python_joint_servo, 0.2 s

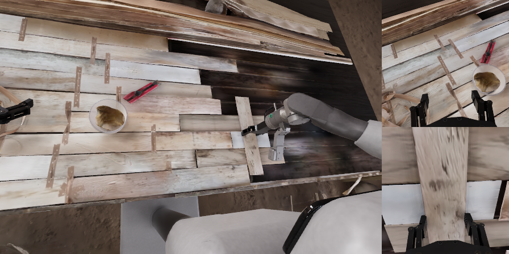R joints 97 61 -128 -102 -35 -39 45, 353 -301 14, 0 0 -100, -1 100 0, 61. L joints 23 43 -57 -119 -14 60 -70, 361 439 247, 76 -29 -58, -36 -93 0, 72. Camera 145 195 701, 31 -30 -90, -8 -95 29
right.servo_j([1.697, 1.057, -2.229, -1.776, -0.615, -0.681, 0.788])
right.gripper.move(0.061)
left.servo_j([0.408, 0.747, -1.001, -2.081, -0.251, 1.042, -1.218])
left.gripper.move(0.072)

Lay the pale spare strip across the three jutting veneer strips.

right.gripper.move(0.072)
